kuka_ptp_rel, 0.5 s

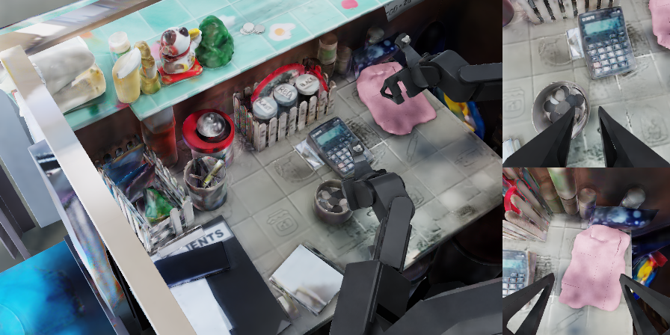R joints -36 43 52 -103 -48 -61 60, 489 -303 103, 57 -15 -81, -26 -97 0, 98. L joints 40 -21 -72 102 39 38 -61, 429 0 57, 48 -30 -82, -54 -84 -1, 36. Camera 155 756 1267, 34 -46 -82, -81 -59 0

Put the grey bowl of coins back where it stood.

R: GRIP(100.0)
L: PTP_REL {A1 -0.37, A2 1.19, A3 -0.02, A4 -3.07, A5 0.51, A6 -1.37, A7 2.05}
L: GRIP(35.7)
